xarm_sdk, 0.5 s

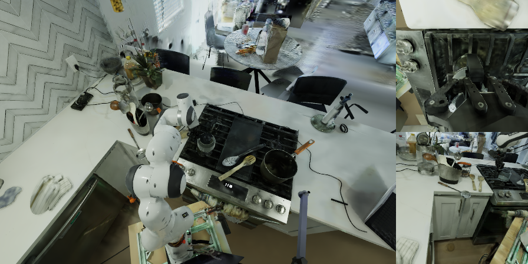R 491 -290 130, -15 -14 -98, 75 -66 -2, 26. Camera -124 -105 1097, 54 -18 -82, -31 -95 0
arm.set_servo_cartesian([491.4, -290.0, 130.0, -179.0, 11.9, 49.2])
arm.set_gripper_position(264)

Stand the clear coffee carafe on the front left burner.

arm.set_servo_cartesian([491.9, -286.0, 120.5, -180.2, 10.6, 49.1])
arm.set_gripper_position(3)
